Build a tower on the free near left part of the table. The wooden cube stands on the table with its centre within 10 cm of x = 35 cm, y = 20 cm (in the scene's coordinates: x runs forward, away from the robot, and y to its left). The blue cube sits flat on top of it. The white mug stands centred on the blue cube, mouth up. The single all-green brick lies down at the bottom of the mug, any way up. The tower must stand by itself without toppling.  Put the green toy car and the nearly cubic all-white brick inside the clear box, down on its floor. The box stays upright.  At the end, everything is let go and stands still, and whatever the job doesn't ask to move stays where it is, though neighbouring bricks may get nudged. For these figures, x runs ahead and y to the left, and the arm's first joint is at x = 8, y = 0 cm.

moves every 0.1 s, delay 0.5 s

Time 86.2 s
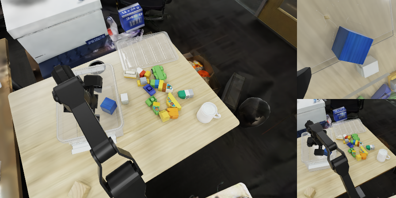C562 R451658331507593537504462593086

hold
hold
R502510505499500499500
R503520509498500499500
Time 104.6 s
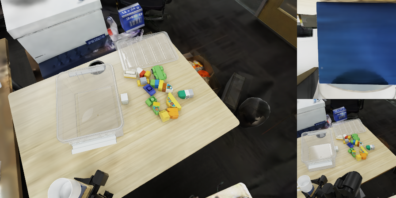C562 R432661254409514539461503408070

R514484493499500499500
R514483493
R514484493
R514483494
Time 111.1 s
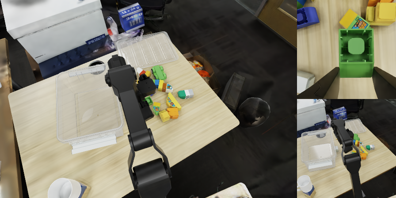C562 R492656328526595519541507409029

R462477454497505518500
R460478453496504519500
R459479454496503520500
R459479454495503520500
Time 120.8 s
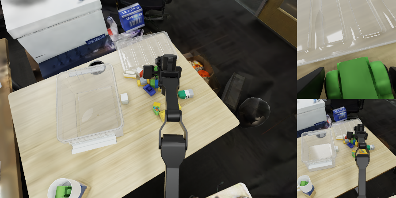C562 R512682395482558579598517510059

R452460470506485500500
R450464468506485500500
R449466468506485499500
R449470468506485497500
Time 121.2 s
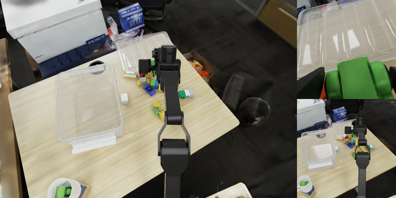C562 R504662388475557579597518518059

R448473467507484497500
R448481465506483493500
R448487465506482490500
R448497463506481487500
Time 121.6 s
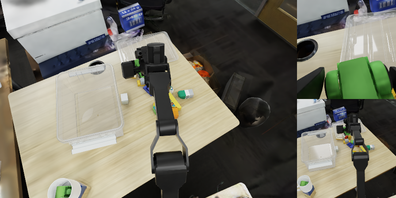C562 R485648376459552575591516539059

R448505462506480485500
R451517464504481485500
R454524465502482486500
R459534467497486490500
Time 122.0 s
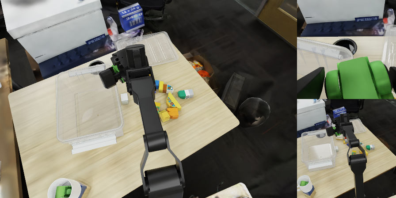C562 R464639362445549568580507560059

R463541469493490494500
R474542477488498501500
R481541484484503506500
R487536493485507508500
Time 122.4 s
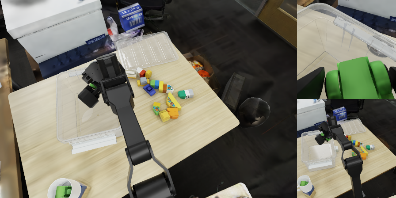C562 R444643346438557554559489580059

R489534498488507507500
R489530504495504504500
R488527508
R492515506
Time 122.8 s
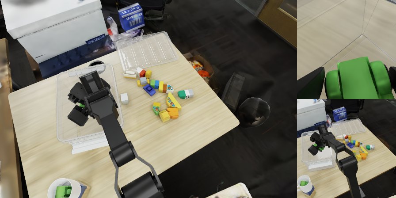C562 R432660334437567540550496586059

R497502503
R499496502
R500495502
R500496501
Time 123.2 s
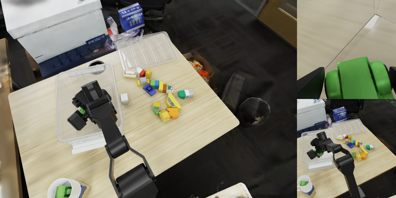C562 R428675333435568535557512581059

R500497501
R500496501
R500497501
hold
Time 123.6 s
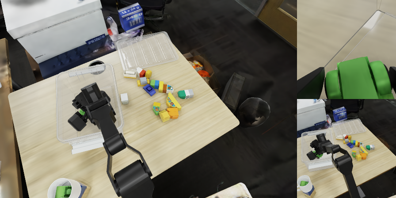C562 R426678333435568535557512581059

hold
hold
hold
hold
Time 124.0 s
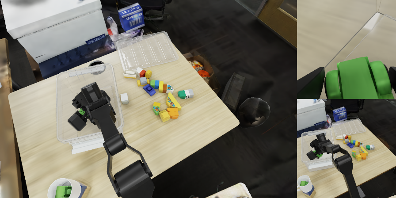C562 R426677334435567536557512581059

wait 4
R499506503
R500511508
R500513506
R500512502
R500506500500500500515
R500503500500500500515
R500501500500500500510
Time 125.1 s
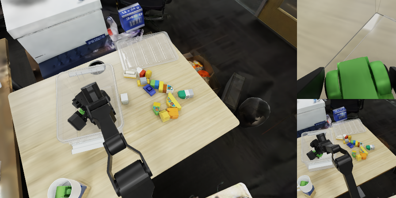C562 R426678334435567536557511581059

hold
hold
hold
hold
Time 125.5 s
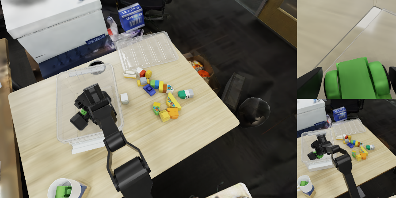C562 R426682335435567536557511581070

R500490499
R500480499
R500466499
R501458499
R508453502503502496493
R515454505506505492493
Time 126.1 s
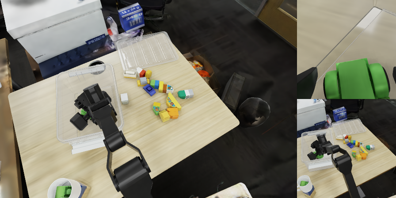C562 R426682335435567536557511581073

R526458508504513491500
R533462511502519493500
R541466514497527499500
R547470515494532504500
